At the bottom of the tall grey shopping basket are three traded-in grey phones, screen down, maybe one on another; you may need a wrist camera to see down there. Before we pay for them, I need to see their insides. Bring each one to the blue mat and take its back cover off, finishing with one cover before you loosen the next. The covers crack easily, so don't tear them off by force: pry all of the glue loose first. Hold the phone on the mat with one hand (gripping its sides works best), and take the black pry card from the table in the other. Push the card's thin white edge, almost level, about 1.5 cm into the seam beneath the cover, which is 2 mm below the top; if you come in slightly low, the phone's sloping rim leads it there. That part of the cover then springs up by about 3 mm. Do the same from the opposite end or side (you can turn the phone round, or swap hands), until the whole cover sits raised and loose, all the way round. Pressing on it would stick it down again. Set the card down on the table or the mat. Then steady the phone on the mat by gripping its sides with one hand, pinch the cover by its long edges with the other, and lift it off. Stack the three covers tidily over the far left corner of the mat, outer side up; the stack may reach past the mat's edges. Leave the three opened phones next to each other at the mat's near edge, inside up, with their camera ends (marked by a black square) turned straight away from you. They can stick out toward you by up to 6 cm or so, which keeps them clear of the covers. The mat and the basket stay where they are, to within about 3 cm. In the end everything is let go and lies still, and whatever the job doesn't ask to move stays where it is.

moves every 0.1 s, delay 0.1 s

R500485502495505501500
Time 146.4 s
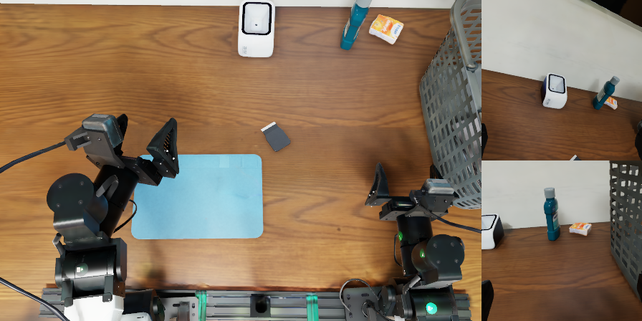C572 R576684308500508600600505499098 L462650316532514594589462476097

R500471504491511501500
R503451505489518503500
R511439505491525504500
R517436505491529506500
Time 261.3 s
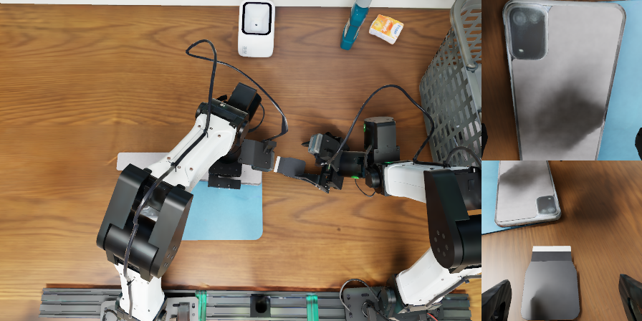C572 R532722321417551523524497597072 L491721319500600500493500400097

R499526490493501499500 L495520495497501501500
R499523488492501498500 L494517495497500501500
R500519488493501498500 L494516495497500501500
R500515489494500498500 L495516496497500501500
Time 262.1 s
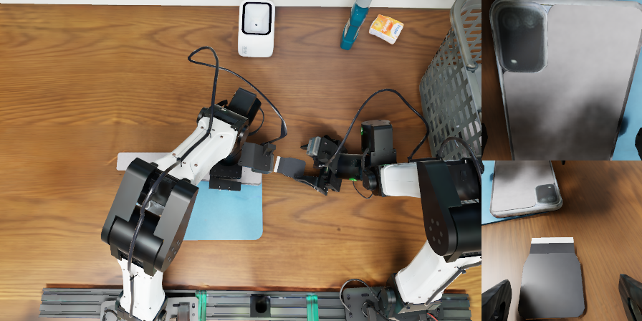C572 R531726320417552522525499597072 L492727319501600501493501400097

R499507494497500499500 L495511495497500501500
R500504497 L495510495497500501500
R500503498 L495510495497500501500
R500502499 L495509495497500501500
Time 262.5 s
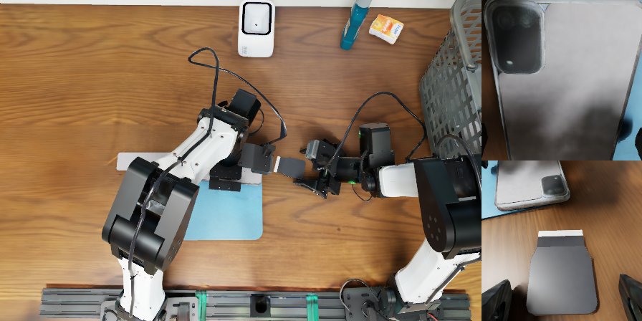C572 R531728319418553520524501597072 L491727319500600500493500400097

R500502499 L496508496
R500502499 L497505497
R500502499 L499502499
R500502499
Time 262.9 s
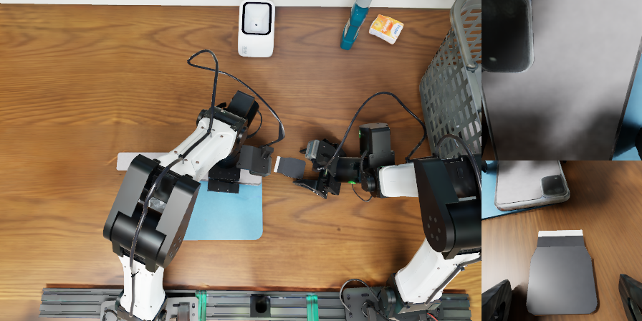C572 R531728319418553520524501597072 L490729318499600498493498400097

R500502499
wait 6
R500501499499501500461 L500501500500500500465
R500501499499501500461 L501501501500500500465
R501501499499501500481 L501500504501500500481
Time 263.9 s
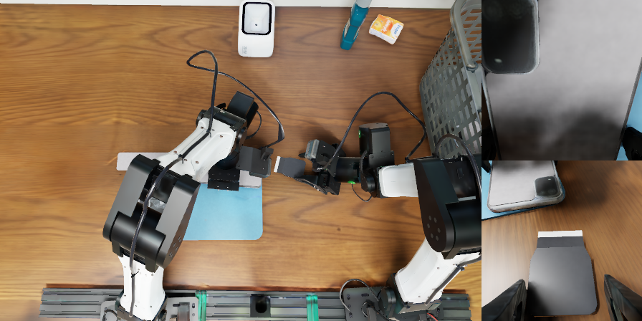C572 R531728319417553520525501597049 L490729317500600497493497400078

R501501499500500499488 L500501502500500501488
R501500499500500499488 L500500502500500501488
R501500499500500499488 L500500502500500501488
R501493502503500500490 L500500502
R500486505506500500490 L500500502
R500486505505500500490 L500500502
R498484504505501498490 L500501502
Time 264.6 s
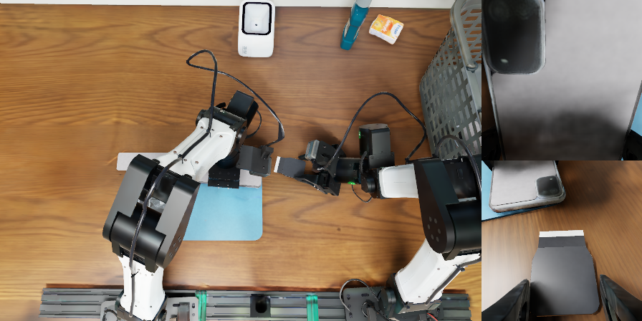C572 R531728318418553520525502597046 L490729318500600498493498400075

R496481503506502497490 L500501502
R494482501505503497490 L501502502
R494484501504503497490 L501502502
R495485502504503498490 L501502502
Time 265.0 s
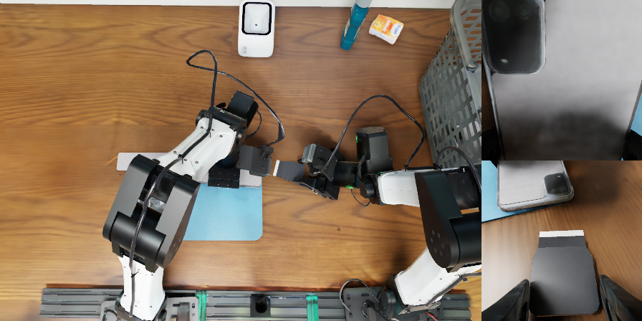C572 R530727316421557521527501596046 L490729318500600498493498400075

R495486503504503498490 L501502502
R495486502503503498490 L501502502
R495487502503503498490 L501502502
R496488503503503498490 L501502502
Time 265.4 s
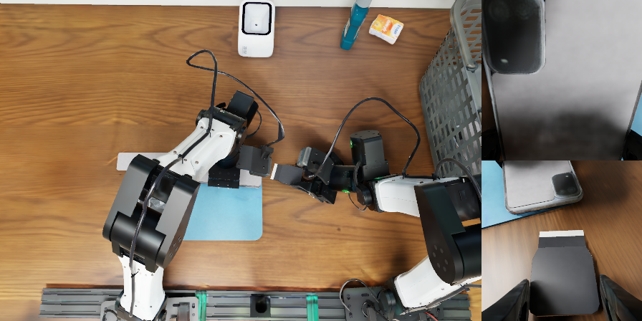C572 R529727313423560522529502596046 L490729318500600498493498400075

R498488505504502499490 L501502502
R499488507504501500490 L501502502
R499489507504501501490 L501502502
R499489507504500501490 L501502502
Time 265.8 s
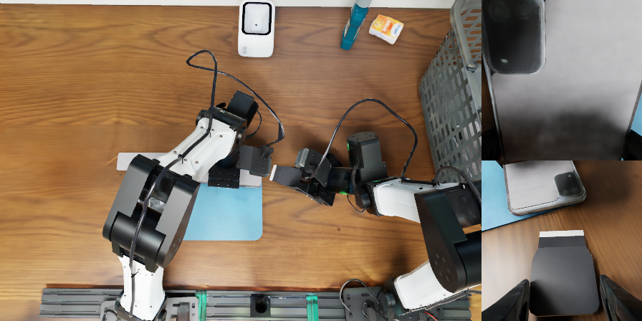C572 R528727313425562523530501595046 L490729318500600498493498400075

R499489507504500501490 L501502502
R499489507504500501490 L501502502
R498490506504499502490 L501502502
R498491505503499502490 L501502502
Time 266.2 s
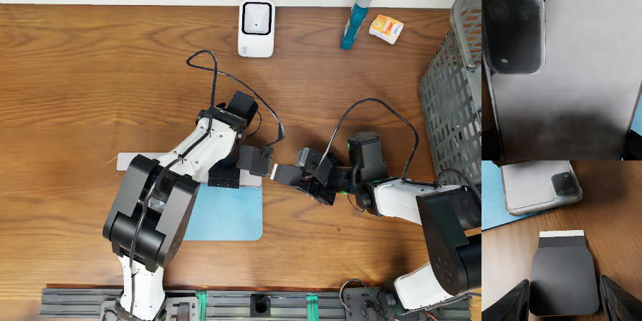C572 R529726313426563524531500595046 L490729318500600498493498400075

R498493504502499502490 L501502502
R498494504 L501502502
R498495503 L501502502
R498495503 L501502502
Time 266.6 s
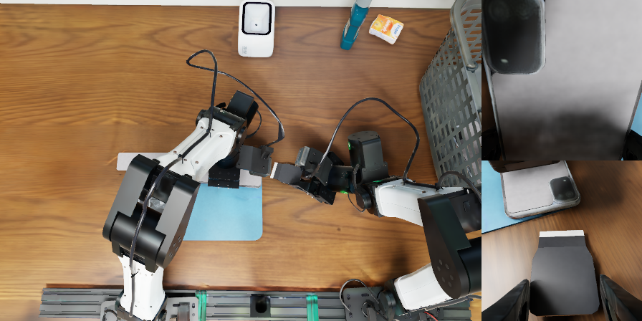C572 R528725314426562525531499595046 L490729318500600498493498400075

R498496502 L501502502
R498497501 L501502502
L501502502
L501502502
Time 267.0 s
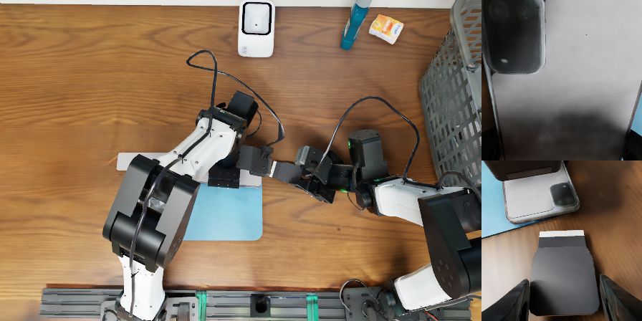C572 R528724314425561525531499595046 L490729318500600498493498400075

L501502502
R497500498501499500490 L501502501
R495501495500498500490 L500502500
R493501493500497500490 L500502500
R491502491500496499490 L500502500
